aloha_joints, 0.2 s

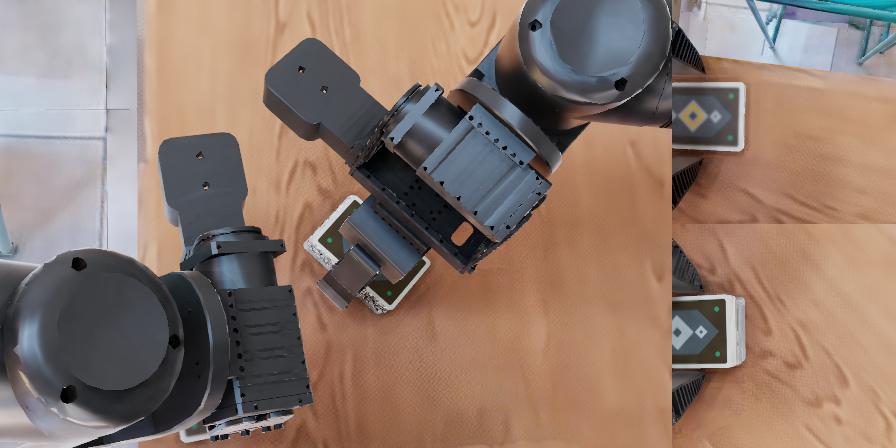R joints -75 -15 97 -91 -143 55 -67, 316 23 12, 0 0 -100, 71 -71 0, 64. L joints -89 56 -128 -141 147 -11 69, 224 151 13, 0 0 -100, 13 -99 0, 68. Camera 150 194 696, 26 -20 -94, -6 -98 19
[-1.549, 0.976, -2.228, -2.470, 2.564, -0.187, 1.198, 0.72, -1.313, -0.267, 1.700, -1.584, -2.500, 0.967, -1.174, 0.68]

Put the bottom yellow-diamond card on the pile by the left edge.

[-1.549, 0.976, -2.228, -2.470, 2.564, -0.187, 1.198, 0.74, -1.313, -0.267, 1.700, -1.584, -2.500, 0.967, -1.174, 0.70]
